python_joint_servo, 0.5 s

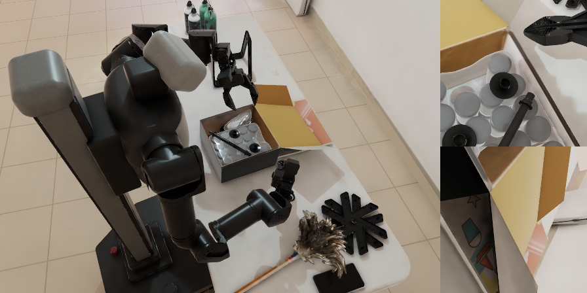R joints -1 -15 7 -96 -3 23 46, 494 -90 97, 55 72 -42, 75 -65 -12, 0. L joints -34 61 -39 -130 -10 22 -71, 411 127 259, 18 -47 -87, -81 43 -40, 79. Camera -65 -655 1242, 25 53 -81, 91 -42 0
right.servo_j([-0.023, -0.259, 0.115, -1.673, -0.045, 0.393, 0.809])
right.gripper.move(0.000)
left.servo_j([-0.600, 1.065, -0.682, -2.265, -0.167, 0.389, -1.243])
left.gripper.move(0.079)

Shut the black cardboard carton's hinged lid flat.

right.servo_j([-0.339, -0.170, 0.270, -1.198, -0.056, 0.236, 0.728])
left.servo_j([-0.153, 1.282, -0.194, -2.339, 0.088, 0.166, -0.617])
left.gripper.move(0.080)
